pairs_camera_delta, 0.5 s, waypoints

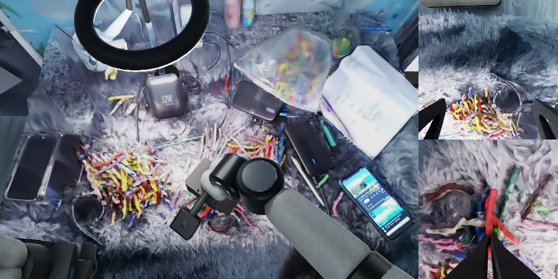R 13 123 662, 0 44 90, -80 -54 27, 3. L -228 200 502, 7 36 93, -100 -4 9, 89. Camera 683, -5 -39 -92

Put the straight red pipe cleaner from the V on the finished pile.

R: position x=-7 y=-15 z=-35 rotation rx=+0.6 ry=+0.3 rz=+0.4 grip=-3 | L: position x=+1 y=+3 z=+1
